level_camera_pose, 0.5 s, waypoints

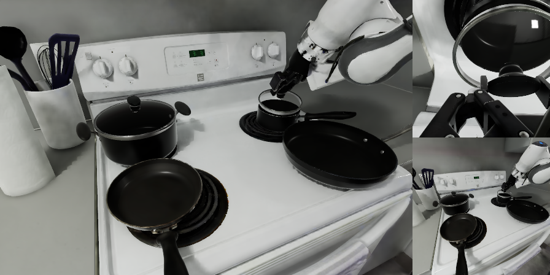R 242 271 710, -19 83 53, -89 9 -46, 61. Camera 404, 0 54 84, 100 1 0
R561568428481583553411509454061

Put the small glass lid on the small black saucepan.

R561571427480585549411506454021
